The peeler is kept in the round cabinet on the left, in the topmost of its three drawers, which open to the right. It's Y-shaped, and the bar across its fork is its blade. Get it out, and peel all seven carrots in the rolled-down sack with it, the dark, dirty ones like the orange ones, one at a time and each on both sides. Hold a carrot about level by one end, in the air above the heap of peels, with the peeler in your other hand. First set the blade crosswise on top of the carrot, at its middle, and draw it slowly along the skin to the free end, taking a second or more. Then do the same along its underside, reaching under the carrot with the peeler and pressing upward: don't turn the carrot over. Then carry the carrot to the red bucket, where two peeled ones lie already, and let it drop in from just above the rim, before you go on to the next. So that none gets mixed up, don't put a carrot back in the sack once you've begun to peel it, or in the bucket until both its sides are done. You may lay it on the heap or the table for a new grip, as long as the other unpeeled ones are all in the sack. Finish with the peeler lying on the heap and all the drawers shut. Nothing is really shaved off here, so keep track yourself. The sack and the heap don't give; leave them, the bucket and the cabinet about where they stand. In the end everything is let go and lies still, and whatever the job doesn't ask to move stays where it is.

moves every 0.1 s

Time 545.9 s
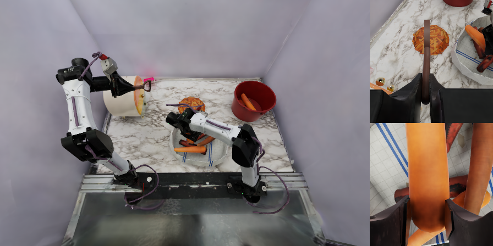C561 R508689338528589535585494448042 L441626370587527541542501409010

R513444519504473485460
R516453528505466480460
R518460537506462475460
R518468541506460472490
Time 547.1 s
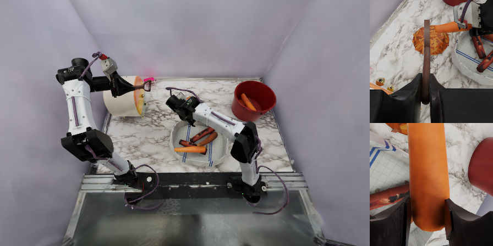C561 R516675363522576561565441549041 L441626370587527541542501409010

R506445556523460488490
R502439559530460495490 L507501503505501504491
R496436562534459502490 L515502505510502507491
R491436564537458506490 L528503510520504514491
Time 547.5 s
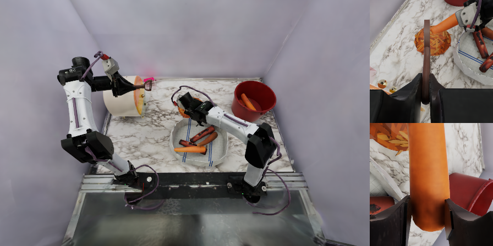C561 R523674374505568573535430563041 L444625370587528541541507409010

R487434565539457509490 L538506514528506520491
R483429566541456511490 L541506522534506524491
R481424564542455512490 L539507529537505525491
R480417561544454513490 L536508535538503525491
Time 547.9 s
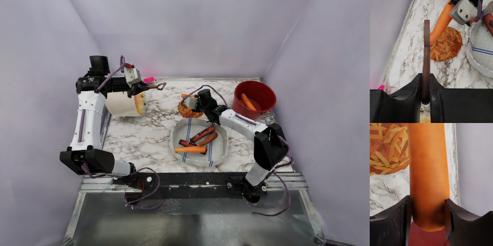C561 R526675389474557578514423562041 L460626370586534539525539411010

R479412558545453513490 L535510537539502526491
R478411554546452513490 L535508537541502526491
R478417551546452511490 L536505536543502527491
R478426545543453509490 L536503535544502527491
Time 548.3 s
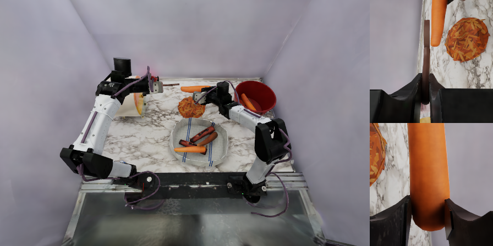C561 R528670405442537573502412547041 L474629376581540543504569428010

R478424541543454508490 L536501535545502527491
R478418529540461508490 L533501535543502526491
R479416518538468508490 L532503536541502525491
R480422504532477507490 L523505534533500520491
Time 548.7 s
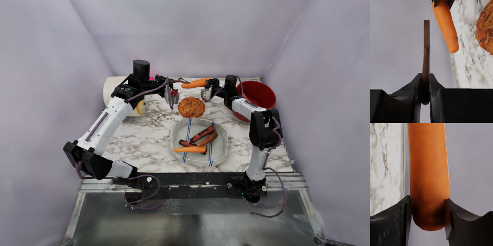C561 R527666417421522558497405532041 L487628381576541551481588457010

R482431498526484505490 L517508530526499516491
R485440497522489504490 L506507524518497511491
R490444499520492504490 L502503519513497507491
R492446501519494504490 L501504515509497504491
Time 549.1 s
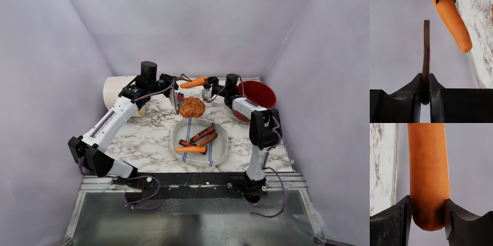C561 R524663416417518552496404527041 L489628384572541556472591470010

R492446501519495504490 L501506513506498503491
R494450502518496504490 L502507512505498502491
R496460501515498503490 L502508511504498502491
R498473500510499502490 L502508510503499502491
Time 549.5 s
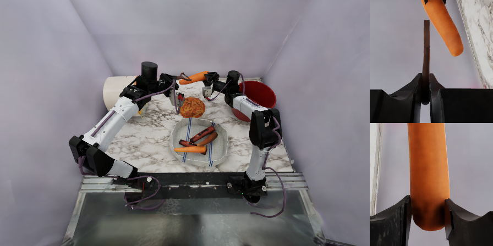C561 R523654417414510550498401517041 L489629386571540558471592472010

R500483499506500501490 L502505507
R501488499504501501490 L501500504
R501491500 L500497501
R501493500 L500497499
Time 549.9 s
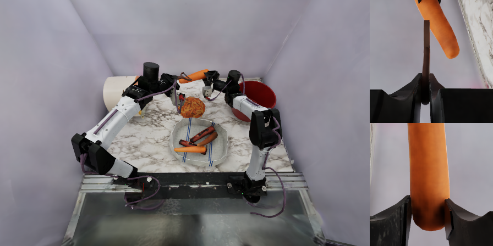C561 R522651417414506550499401511041 L490630388570540559470592474010

R501495499 L500499498
R501497499
R501497499
R501497499
R501498499
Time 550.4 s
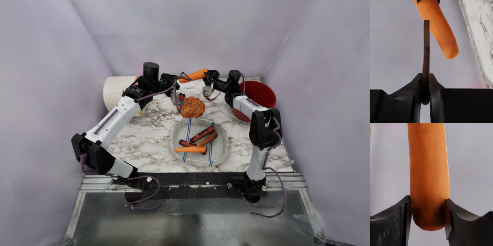C561 R523650417414505550500401510041 L490630388570540559470592474010

hold
R500503500
R500505500
R500505500
R499505500
R499505500
R499505500
R499505500
R499505500
R497506500497492501490 L510498510
R494506501496484503490 L521496521
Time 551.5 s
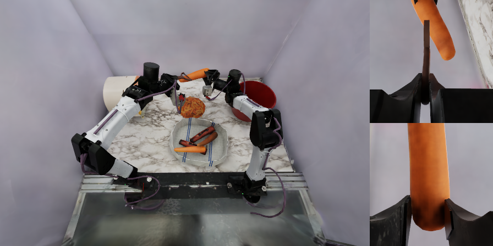C561 R523649417414505551500401510041 L490631388570540559470592474010

R493507502496477505490 L531494532
R491509504496473506490 L536493541
R498519504494480504490 L524506531
R501523503494487502490 L511516519500497499491
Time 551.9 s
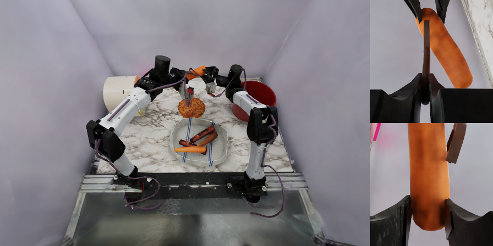C561 R519647416405501531503401512041 L500631397571541557468591474010

R502519501496493501490 L501521509500496499491
R502513502498495500490 L499522508501497498491
R502510503499496500490 L498523506500497499491
R502508503500497500490 L497526504498497500491
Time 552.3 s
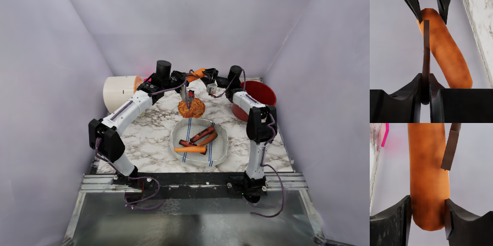C561 R519650416404501527503401516041 L501635398572538558470593477010

R503506503 L494523501497497500491
R502501502 L490519498497497501491
R502496502 L486514495497497501491
R503493503503501500490 L482511493496497501491
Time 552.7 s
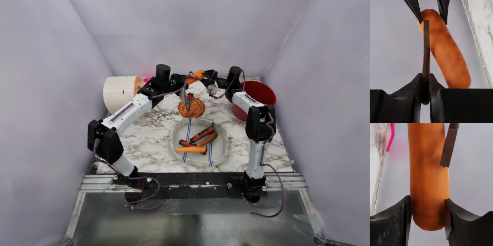C561 R518652415403501523503402517041 L500637396572536559471593479010

R504495504503502500490 L480513491495497501491
R504498505502503500490 L480516490494498502491
R505501505501503500490 L478518491494498502491
R504502504500503500490 L477519492493498502491
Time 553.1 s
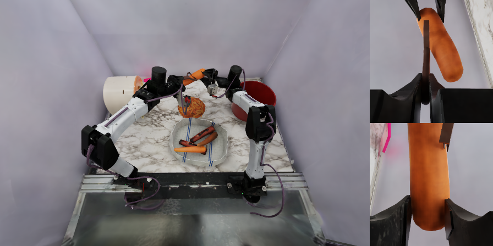C561 R518650415403500523503401515041 L496636392573534560472594481010

R504503504 L477520492493498503491
R503504503 L478520492493498503491
R502504502 L478520492492498503491
R500505501 L478520491492498503491
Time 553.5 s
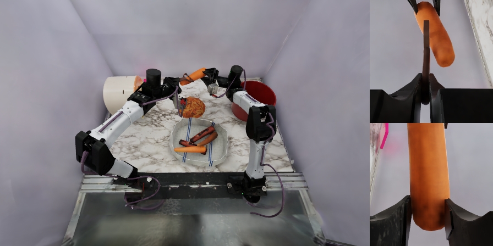C561 R519649416403500525503401514041 L492635389572534560472594481010

R499505500 L478520491492498503491
R499505499 L478519490492498503491
R499505499 L478516489492498503491
R499505499 L478513489492498503491
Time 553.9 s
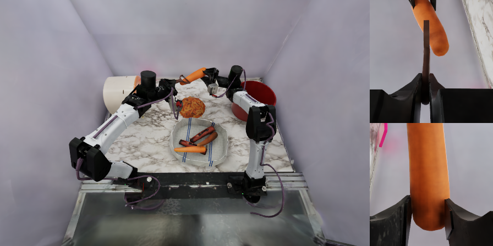C561 R519649417403500526503401513041 L487635385572534560472594480010

R498505498 L475511487493499503491
R498505498 L473509486493499502491
R498505498 L470511482497500499491
R498505498 L471513479500500495491
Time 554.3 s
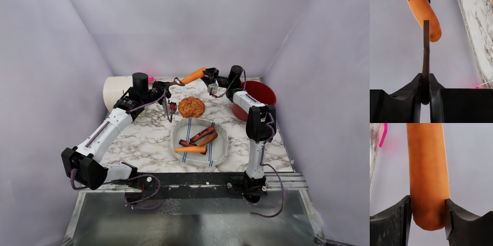C561 R519649417403500526503401513041 L481634381571536561472593478010

R498505498497499501490 L477524480506501488491
R498505498497499502490 L485526487514501481491
R498506498496499503490 L495527498520501476491
R498506498496499503490 L501523507524501472491
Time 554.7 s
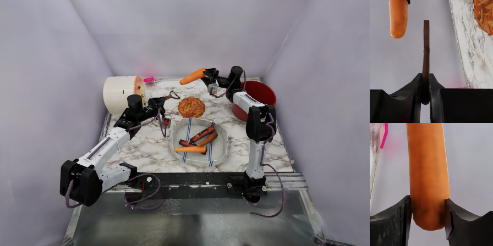C561 R519650417403499526505401516041 L474654372574526562483596480010

R498505498497499503490 L514506521525500473491
R498504499497499504490 L523494530526500474491
R498503499498499503490 L536489538524499477491
R498503499 L545488543521499480491
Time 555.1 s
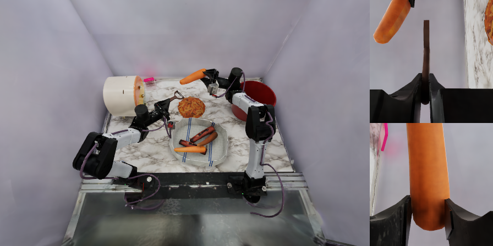C561 R519651417403497526508402519041 L482665380578507562498600491010

R498502499 L549485545519498482491
R498502499 L545471550520496482491
R498502499 L534463545520494483491
R498503499 L526472537515494486491
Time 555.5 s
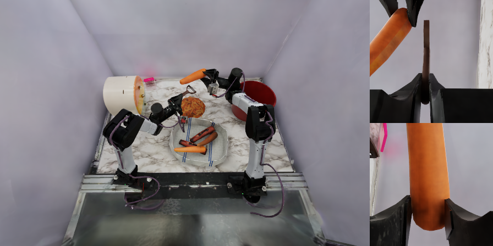C561 R519651416403496526509402519041 L497666392579492561508600504010

R498503499 L512480523509495490491
R499502499 L503483515506495492491
L497485511505496494491
L497487509504496495491
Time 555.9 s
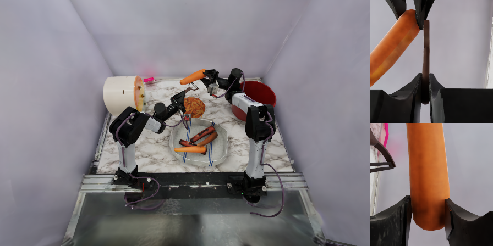C561 R519651416403496525509402519041 L499664395578486562511599508010

L498490509503497496491
L498491509502497496491
L498493508502497496491
L498497506501498497491
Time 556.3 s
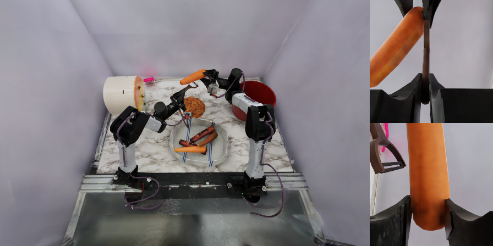C561 R519651416403496525509402519041 L499662397576482563514598511010

L498500503
hold
hold
hold
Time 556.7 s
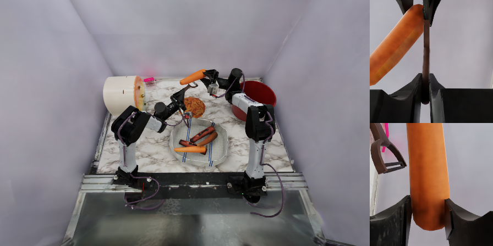C561 R519651416403496525509402519041 L499662397575481563515598511010

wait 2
L497491498
L494483496
L494476496
L496469495
L496467495
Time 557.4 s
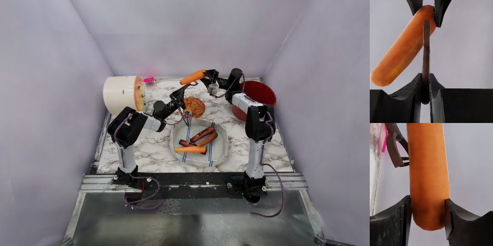C561 R519651416403496525509402519041 L499657396575481563515598511010

L498471497
L496471496
L494470495
L490470492504501499491
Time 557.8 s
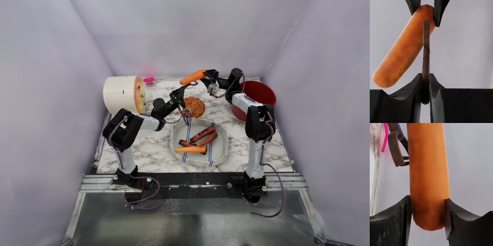C561 R519651416403496525509402519041 L498656396575486564513599506010

L486469489505501498491
L482469486506501498491
L479469483507500498491
L478470481508500497491
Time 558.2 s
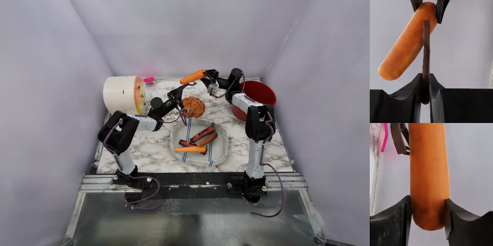C561 R519651416403496525509402519041 L495655394576488564512599504010

L478470481508500497491
L479471481508501497491
L479471481508501498491
L479471480509501498491
